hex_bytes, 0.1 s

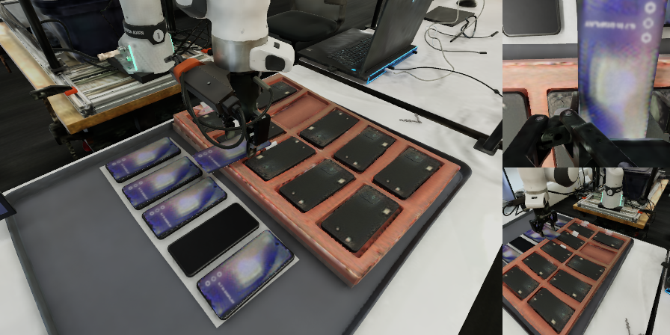R -16 372 455, -1 100 -4, -63 3 78, 69. Camera 466, 1 69 72, 100 -2 0

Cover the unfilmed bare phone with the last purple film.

8FE7898057FD8047F1559
